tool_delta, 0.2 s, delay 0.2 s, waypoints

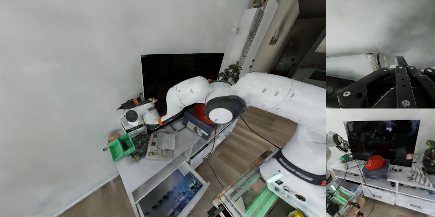R -172 504 741, -4 49 87, 91 -35 24, 0. Camera 1157, 2 53 85, 100 -4 0

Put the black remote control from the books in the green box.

R476491517500497498501
